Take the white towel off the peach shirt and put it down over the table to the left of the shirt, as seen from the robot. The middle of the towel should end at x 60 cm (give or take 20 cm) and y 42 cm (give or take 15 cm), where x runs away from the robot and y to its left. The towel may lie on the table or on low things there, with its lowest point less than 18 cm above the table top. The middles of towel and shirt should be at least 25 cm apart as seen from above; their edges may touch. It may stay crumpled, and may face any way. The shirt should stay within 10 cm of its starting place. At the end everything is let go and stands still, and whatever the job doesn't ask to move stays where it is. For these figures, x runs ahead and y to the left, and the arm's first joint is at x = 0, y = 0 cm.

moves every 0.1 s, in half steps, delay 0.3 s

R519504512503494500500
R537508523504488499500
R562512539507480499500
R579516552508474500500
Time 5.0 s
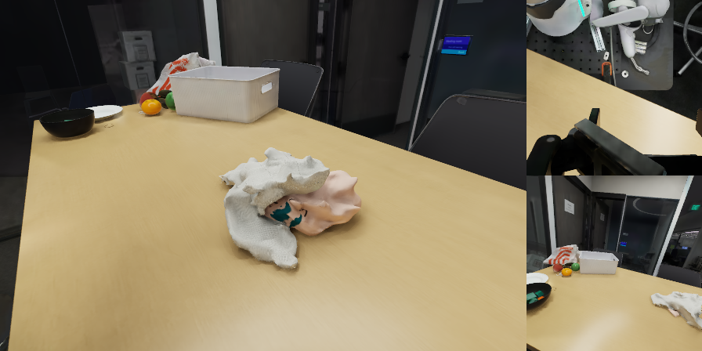C528 R408527335480594471416499555089e398439240

R581514554508474500500
R585514558508472500500
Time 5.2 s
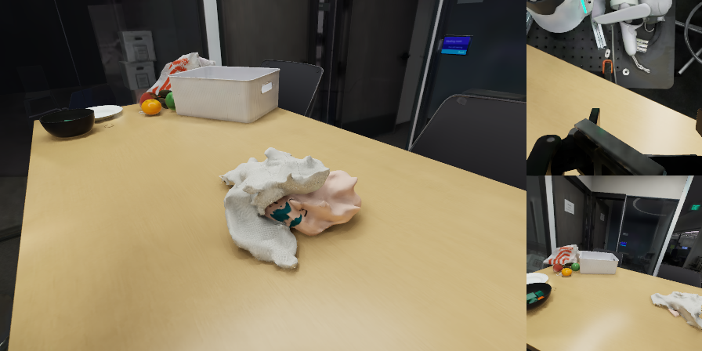C528 R410528336481594472415499552089e399439241

R586514560508470500500
R587514561508470500500
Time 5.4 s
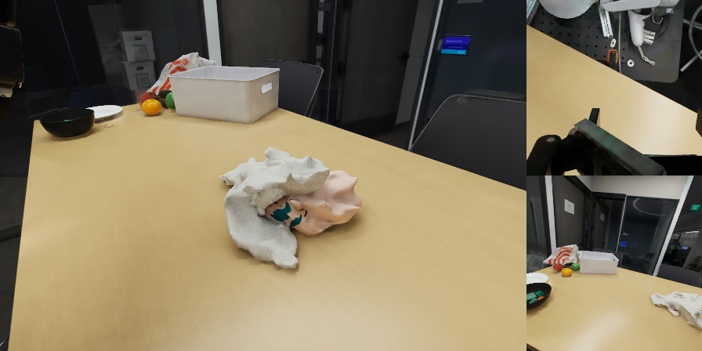C528 R415529339483595473412498547089e400438243

R590514564510470499500
R593516565510468499500
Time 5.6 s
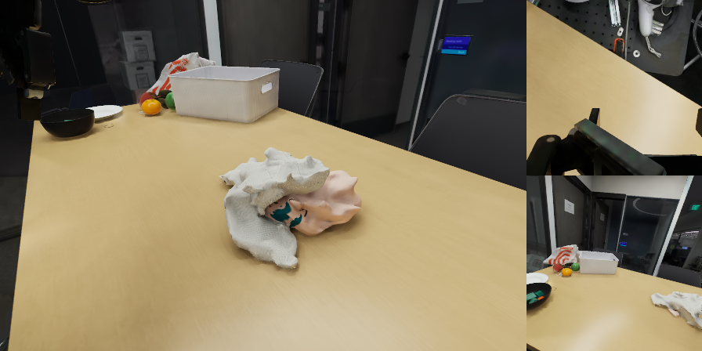C528 R421531342485595474409496541089e402437247

R591516563510468499500
R591516563510468499500
